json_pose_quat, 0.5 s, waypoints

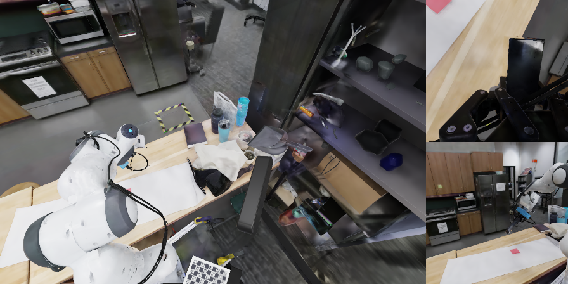R 590 -137 251, 49 25 -83, 78 29 55, 38. Camera -149 -203 1116, 45 -35 -82, -62 -78 0
{"arm": {"position": [0.590, -0.137, 0.251], "rotation": [0.140, 0.537, 0.792, 0.254], "gripper": 0.038}}

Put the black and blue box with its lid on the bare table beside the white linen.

{"arm": {"position": [0.589, -0.061, 0.276], "rotation": [0.146, 0.451, 0.829, 0.296], "gripper": 0.000}}
